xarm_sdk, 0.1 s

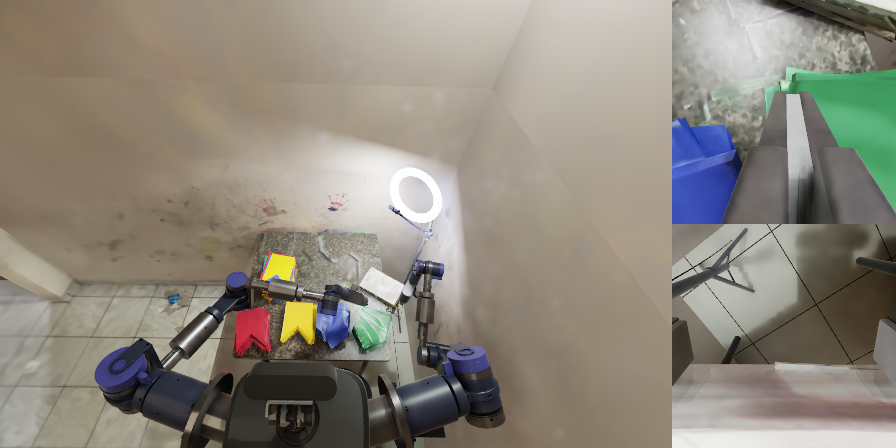R 502 -443 30, 0 -1 -100, -84 55 0, 75. L 431 -182 150, 26 -37 -89, -40 -88 25, 0. Camera -96 -66 1356, 63 -1 -78, 1 -100 2
right.set_servo_cartesian([502.3, -443.3, 30.4, -179.8, -0.3, -123.1])
right.set_gripper_position(709)
left.set_servo_cartesian([430.5, -182.1, 150.4, 164.2, -22.0, -18.5])
left.set_gripper_position(0)

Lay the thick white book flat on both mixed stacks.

right.set_servo_cartesian([507.1, -434.3, 30.1, -180.0, -0.2, -123.2])
right.set_gripper_position(705)
left.set_servo_cartesian([427.3, -181.9, 146.8, 166.3, -21.6, -18.4])
